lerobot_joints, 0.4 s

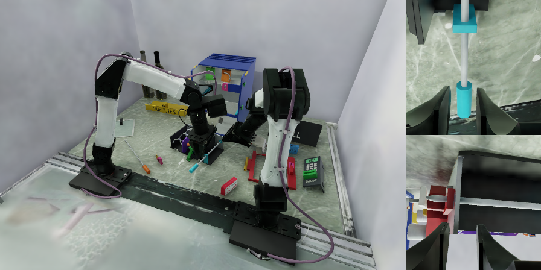R joints 18 102 60 -37 -28 111, 304 -93 71, 4 50 -87, -100 2 -3, 18. L joints -64 108 82 -54 -8 -51, 163 -26 84, 20 -10 -98, -20 -98 6, 19. Camera -447 -266 627, 77 29 -58, 35 -94 0
{"right_j1.pos": 18.1, "right_j2.pos": 101.8, "right_j3.pos": 60.3, "right_j4.pos": -36.5, "right_j5.pos": -27.6, "right_j6.pos": 111.4, "right_grip.pos": 21, "left_j1.pos": -64.2, "left_j2.pos": 107.9, "left_j3.pos": 82.3, "left_j4.pos": -54.4, "left_j5.pos": -8.3, "left_j6.pos": -51.2, "left_grip.pos": 21}

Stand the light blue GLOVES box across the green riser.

{"right_j1.pos": 14.8, "right_j2.pos": 96.1, "right_j3.pos": 60.6, "right_j4.pos": -41.6, "right_j5.pos": -29.6, "right_j6.pos": 93.7, "right_grip.pos": 21, "left_j1.pos": -64.9, "left_j2.pos": 106.6, "left_j3.pos": 82.4, "left_j4.pos": -55.4, "left_j5.pos": -8.7, "left_j6.pos": -51.5, "left_grip.pos": 22}
